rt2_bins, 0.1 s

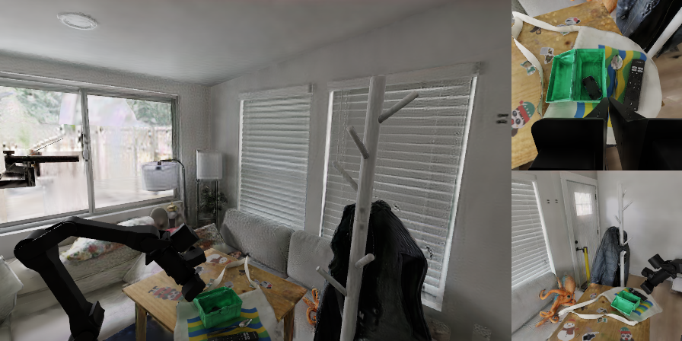R 294 -111 159, 59 -14 -80, -22 -98 1, 1. Camera -108 -745 653, 70 70 -15, 71 -70 4

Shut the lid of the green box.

0 132 131 124 125 124 129 247
